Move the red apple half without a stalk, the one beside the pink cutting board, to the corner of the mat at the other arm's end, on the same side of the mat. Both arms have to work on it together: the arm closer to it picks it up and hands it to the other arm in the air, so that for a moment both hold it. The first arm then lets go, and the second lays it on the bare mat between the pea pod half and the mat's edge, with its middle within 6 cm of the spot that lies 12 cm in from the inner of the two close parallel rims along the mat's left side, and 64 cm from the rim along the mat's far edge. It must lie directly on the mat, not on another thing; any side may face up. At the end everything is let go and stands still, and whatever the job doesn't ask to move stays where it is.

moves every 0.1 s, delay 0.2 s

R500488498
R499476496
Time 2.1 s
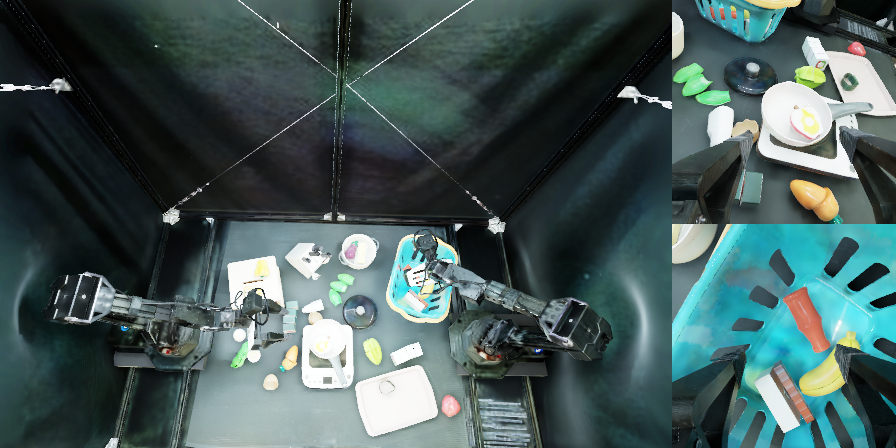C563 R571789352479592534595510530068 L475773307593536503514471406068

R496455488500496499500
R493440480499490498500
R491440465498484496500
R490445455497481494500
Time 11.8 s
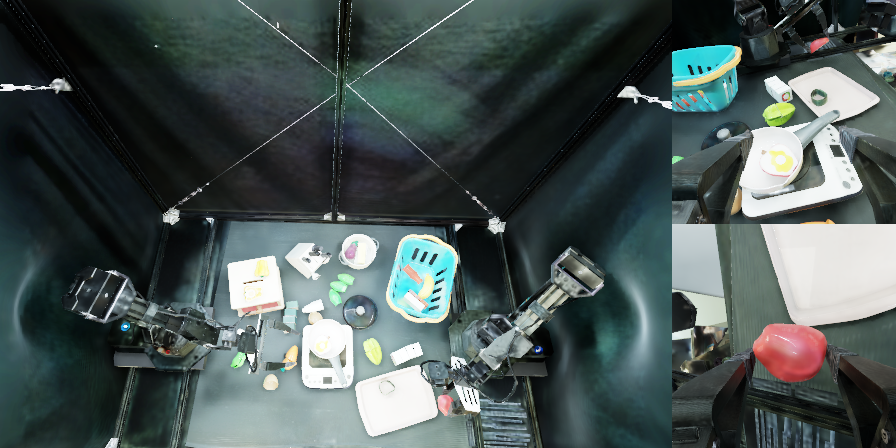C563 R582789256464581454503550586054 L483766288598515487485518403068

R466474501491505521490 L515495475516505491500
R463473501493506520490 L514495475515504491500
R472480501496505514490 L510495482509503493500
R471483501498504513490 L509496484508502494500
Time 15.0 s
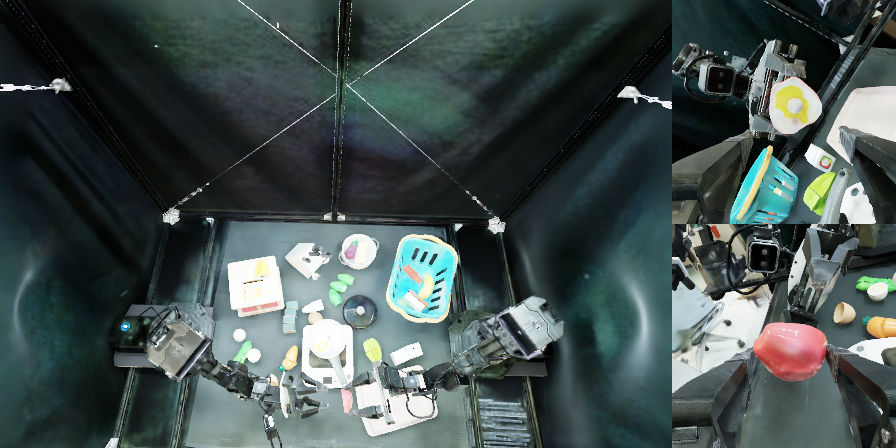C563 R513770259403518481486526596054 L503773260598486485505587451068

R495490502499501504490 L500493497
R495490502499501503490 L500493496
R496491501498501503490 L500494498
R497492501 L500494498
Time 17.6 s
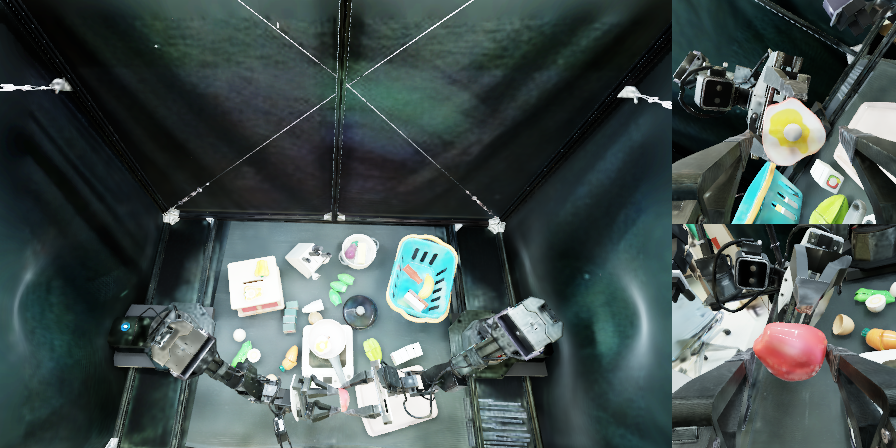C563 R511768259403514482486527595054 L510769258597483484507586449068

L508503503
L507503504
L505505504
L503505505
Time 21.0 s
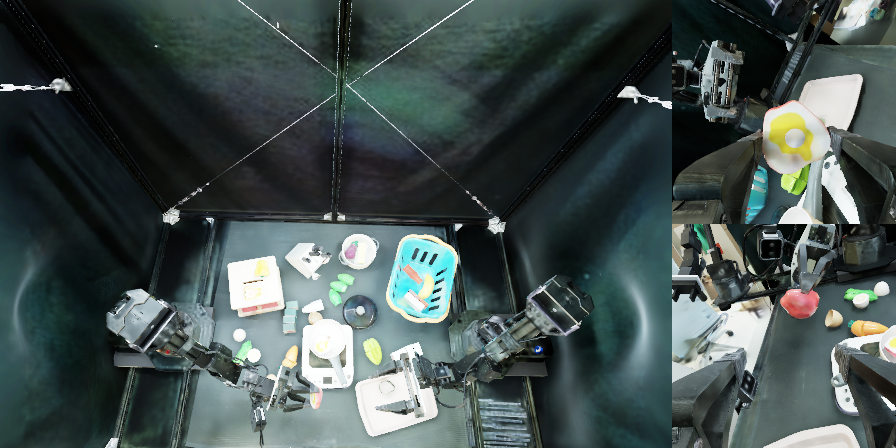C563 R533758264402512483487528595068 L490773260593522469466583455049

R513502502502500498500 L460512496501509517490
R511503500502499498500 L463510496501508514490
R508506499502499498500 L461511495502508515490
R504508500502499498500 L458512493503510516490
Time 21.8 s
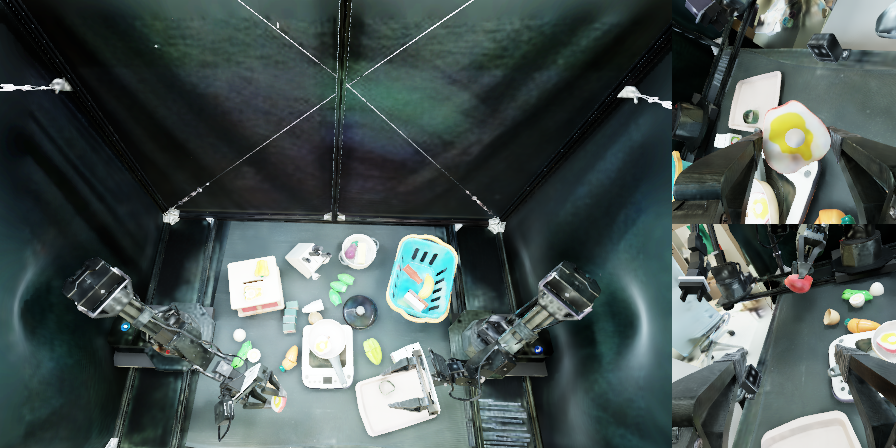C563 R537756265402512483487528595068 L468775258575548455436568466049

R502507499 L462517493508510515490
R501504499 L459521493509511517490
R500503499 L470516494507509513490
R500502499 L474516493507508514490
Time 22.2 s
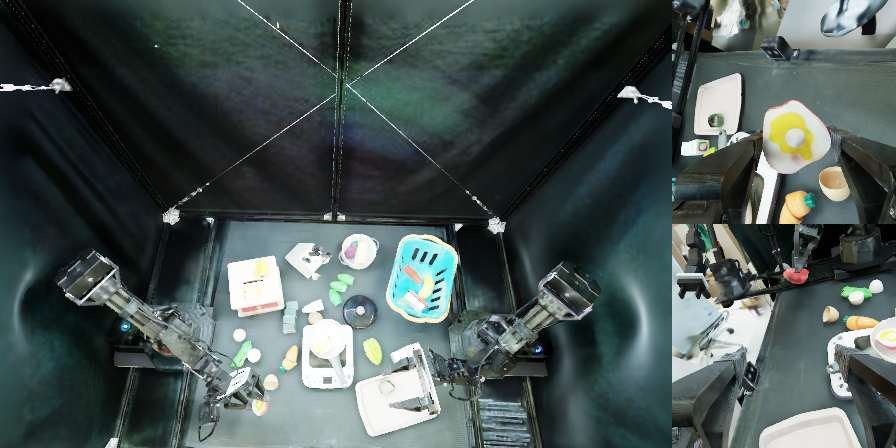C563 R537757264403514482487527595068 L454779256558565451420557481049

L473519493509508516490
L472521492512509518490
L473523493514509519490
L478525494515508519490
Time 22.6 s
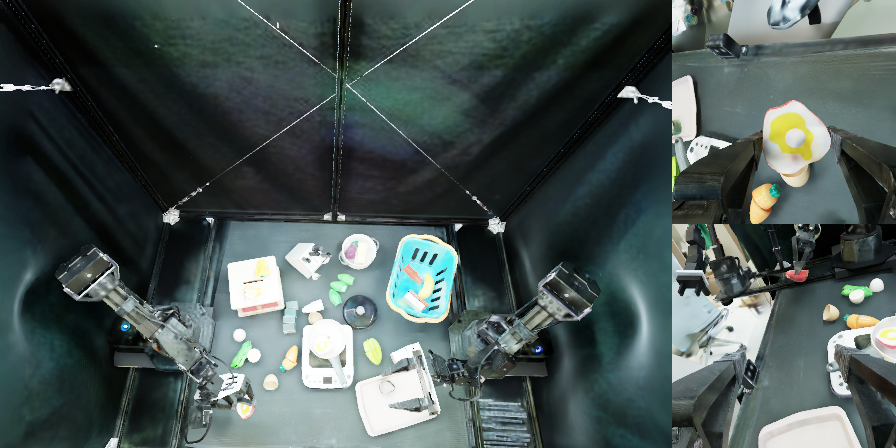C563 R537758264403514482487527595068 L446783254544577453411546492049

L480525495516507518490
L482525495516507518490
L483525496516507518490
L485525498517506518490
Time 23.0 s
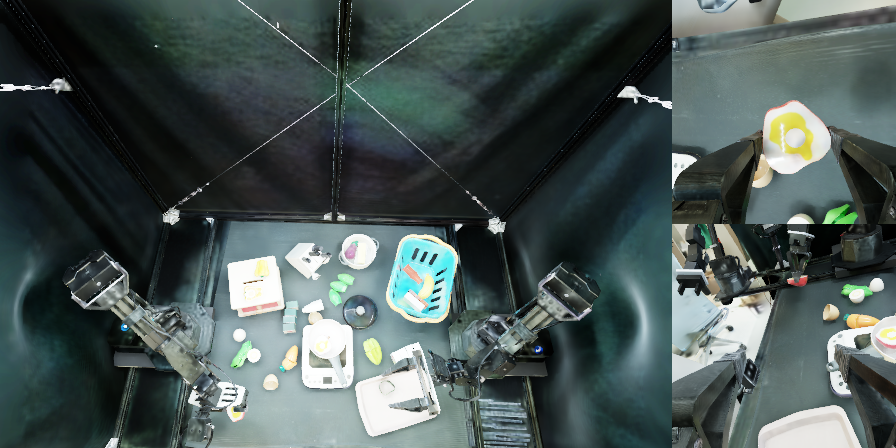C563 R538758264403514482486526595068 L438792253519593468403523508049

L486524497517506517490
L488523497517505516490
L490521498515504514490
L491518499512504512490
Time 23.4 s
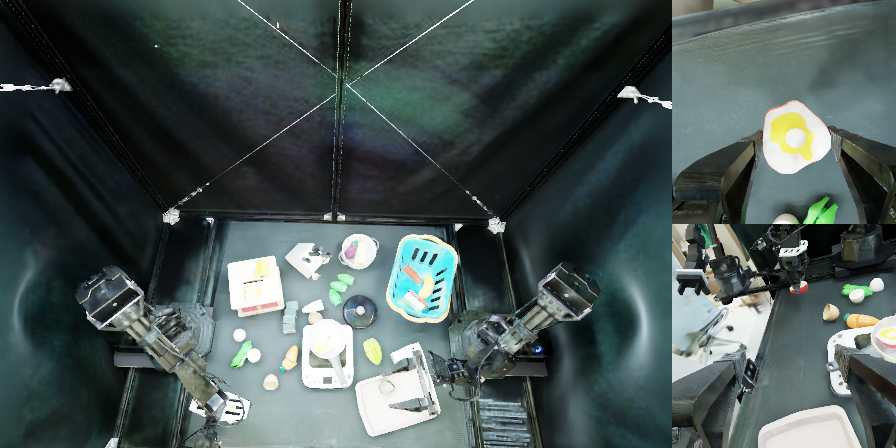C563 R538758264403514482486526595068 L435800252499599487401502516049

L492514499508503508490
L494511499506502505490
L495510499504502504490
L495509499504502504490
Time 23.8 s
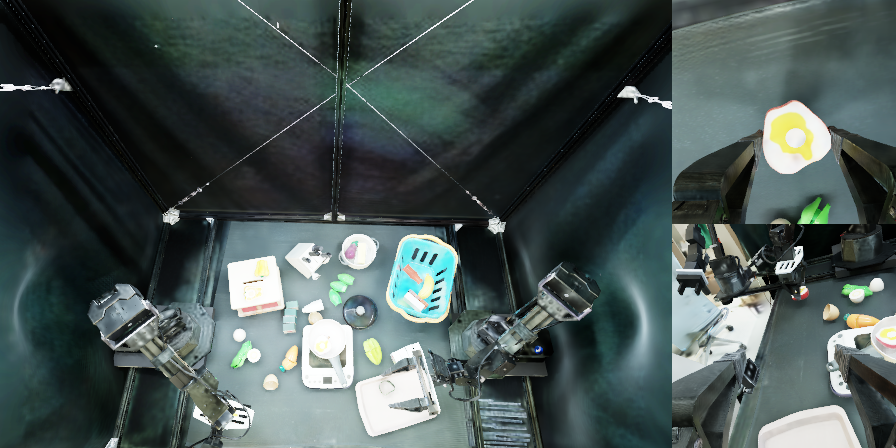C563 R538758264403514482486526595068 L433804252491600495402492517049

L494509499504502504490
L494509499503502503490
L495508499503502503490
L496505499502502502490
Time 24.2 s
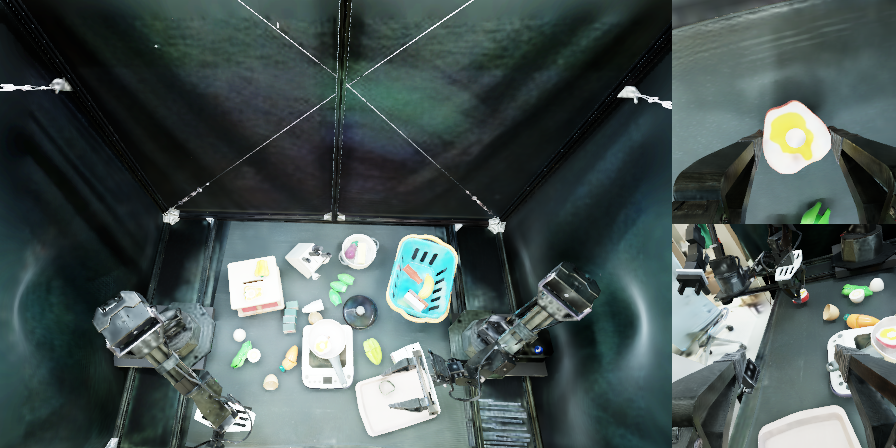C563 R538758264403514482486526595068 L433807252488599499402489518049

L496503499
L496502500
L497501499
L497501501
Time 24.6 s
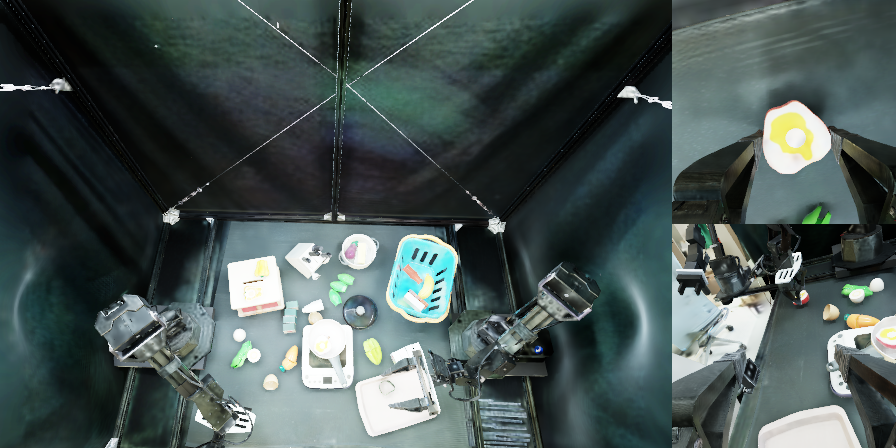C563 R538758264403514482486526595068 L432808252487599500403487518049

L497501500
hold
L499503500
L499505500
L500507500
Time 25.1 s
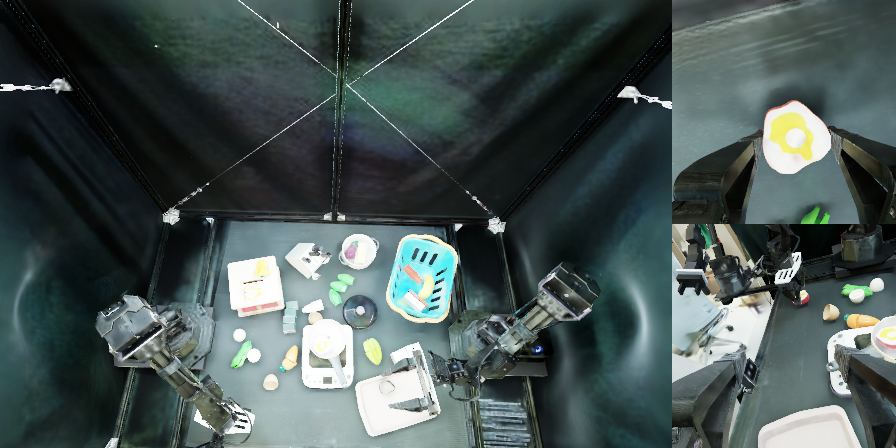C563 R538758264403514482486526595068 L432808252486599501403487519049

L500507500
L500500500
L500500500
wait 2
L500501500500500500520
L500501500500500500520
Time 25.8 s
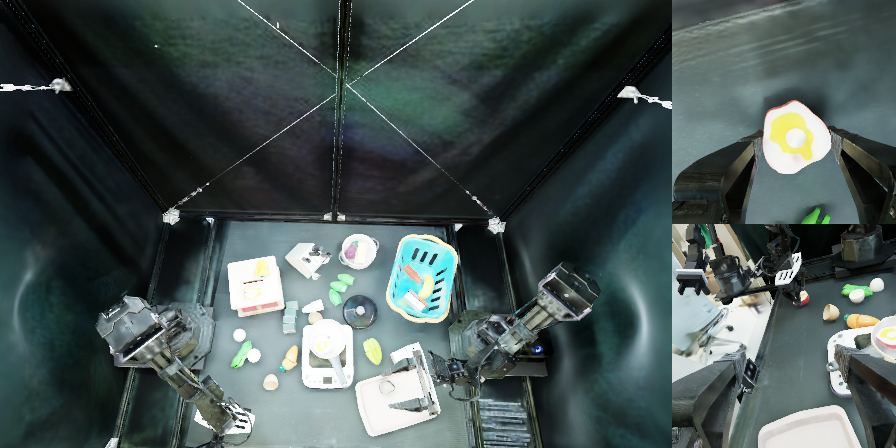C563 R538758264403514482486526595068 L432809252486599501403486519049

L499501501500500500514
hold
hold
hold
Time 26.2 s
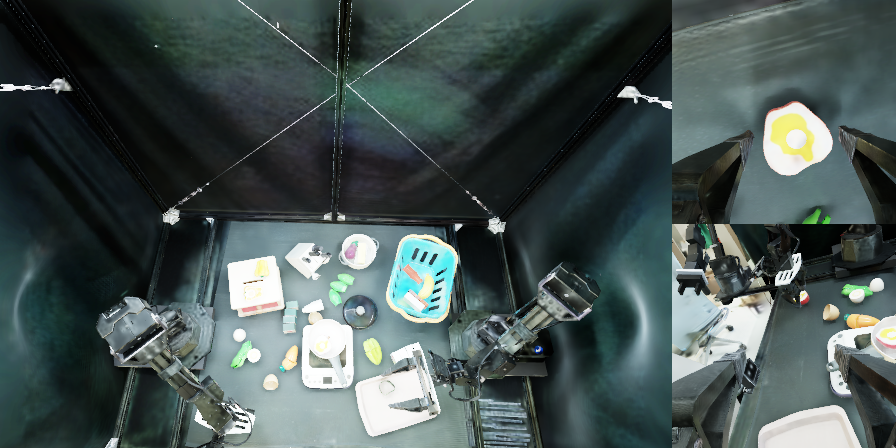C563 R538758264403514482486526595068 L432809252487599501403487519068

hold
L501487501
L503475501
L506458499
L510448498
L510452498
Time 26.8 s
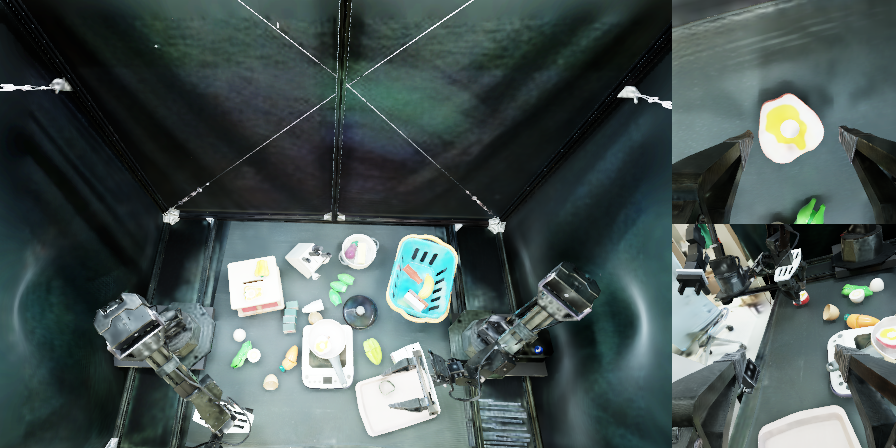C563 R538758264403514482486526595068 L431802252486599502403486520068

L510461499
L508477499
L506488499
L505494499
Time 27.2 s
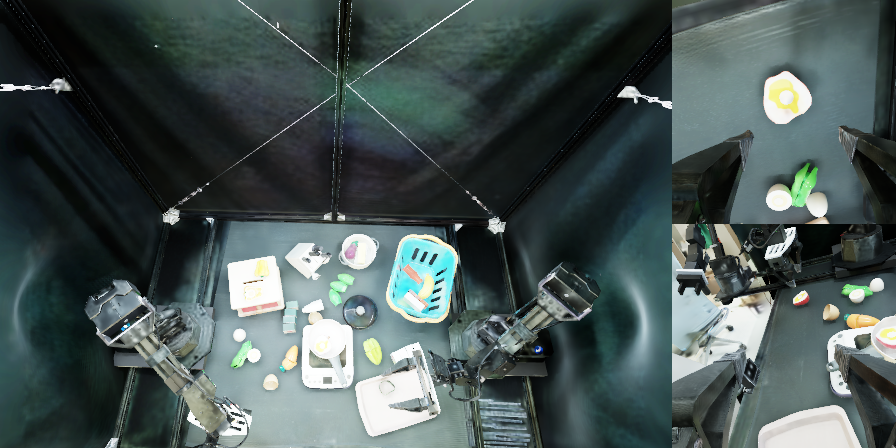C563 R538758264403514482486526595068 L433789252486599502403485521068

L506496499
L506496498
L506496498
L504497499
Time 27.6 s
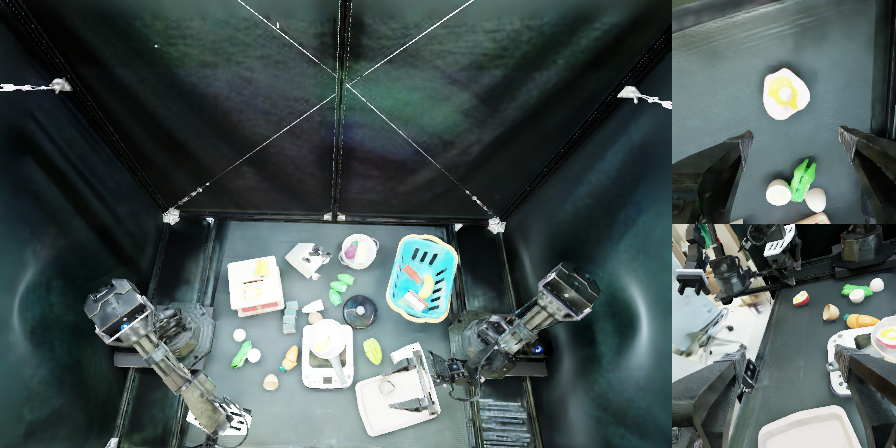C563 R538758264403514482486526595068 L433789252486599502403486521068

L502498499
hold
hold
hold
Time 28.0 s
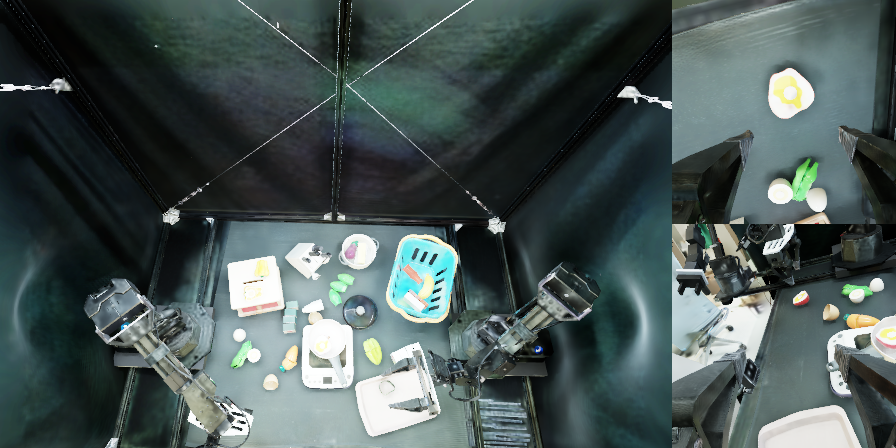C563 R538758264403514482486526595068 L434788251487599501403487520068

hold
hold
hold
hold
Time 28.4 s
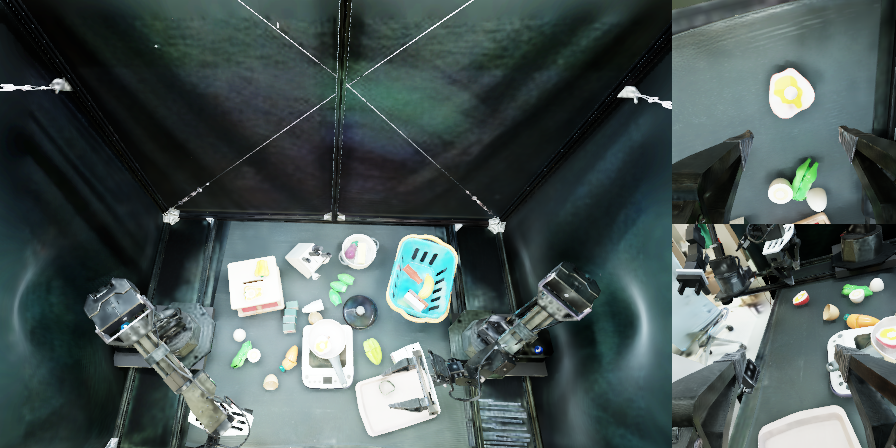C563 R538758264403514482486526595068 L434788251487599501403487520068

hold
hold
hold
hold
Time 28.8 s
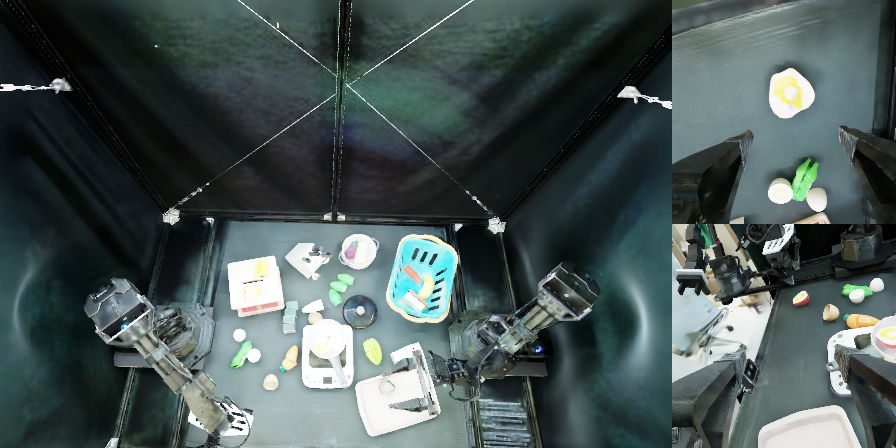C563 R538758264403514482486526595068 L434788251487599501403487520068

hold
hold
hold
hold
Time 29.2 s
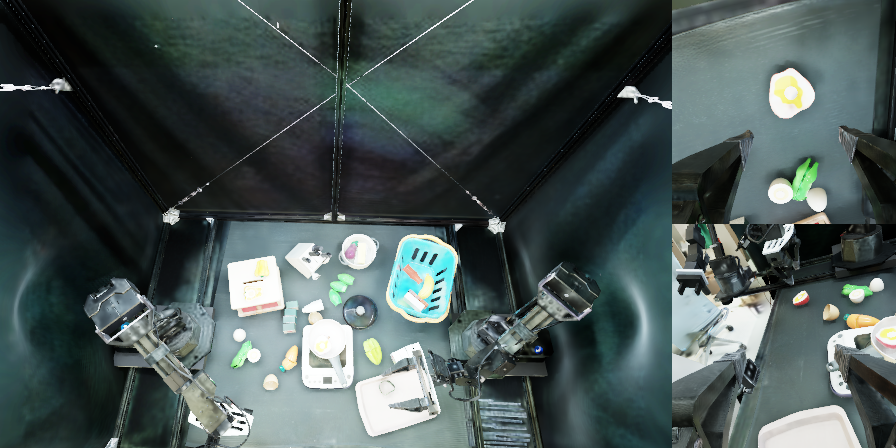C563 R538758264403514482486526595068 L434788251487599501403487520068

done
